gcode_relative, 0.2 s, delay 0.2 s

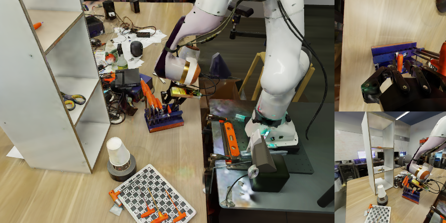R 424 -146 126, 26 8 -96, 92 28 27, 28. Camera 356 726 943, 7 -71 -70, -100 -9 0

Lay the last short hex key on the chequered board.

G91 G1 X-0.5 Y-0.3 Z-0.1 A0.0 B0.0 C0.0 S0.3
